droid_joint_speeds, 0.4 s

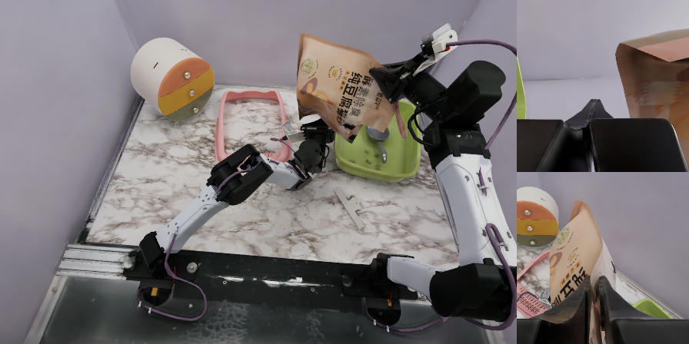R joints -1 66 70 6 -41 -6, 360 -202 430, 76 64 12, 61 -76 20, 10. L joints -54 149 99 71 -45 -91, 463 -165 181, 96 -11 26, -21 30 93, 0. Camera -184 27 827, 54 3 -84, 7 -100 1

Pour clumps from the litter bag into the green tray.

[0.01, 0.01, 0.02, -0.03, 0.01, -0.01, 1.00, -0.01, 0.00, -0.01, 0.01, -0.02, 0.01, 1.00]
